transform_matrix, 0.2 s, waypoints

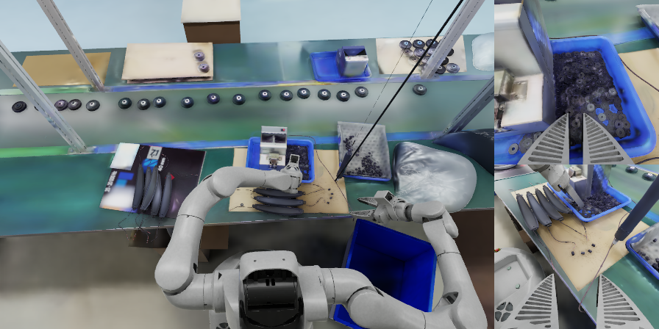R 364 -428 100, 40 49 -77, 77 -64 0, 69. L 588 -176 25, 54 -15 -83, -27 -96 0, 20. Camera -95 39 1341, 49 0 -87, -4 -100 -2
right matrix: 0.499 0.766 0.405 0.364 0.593 -0.642 0.486 -0.428 0.632 -0.002 -0.775 0.100; gripper: 0.069
left matrix: 0.798 -0.268 0.540 0.588 -0.224 -0.963 -0.149 -0.176 0.560 -0.002 -0.829 0.025; gripper: 0.020

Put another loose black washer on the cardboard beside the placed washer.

right matrix: 0.503 0.762 0.408 0.363 0.591 -0.648 0.480 -0.428 0.630 -0.001 -0.776 0.100; gripper: 0.070
left matrix: 0.801 -0.265 0.536 0.589 -0.219 -0.964 -0.150 -0.176 0.557 0.003 -0.831 0.026; gripper: 0.015
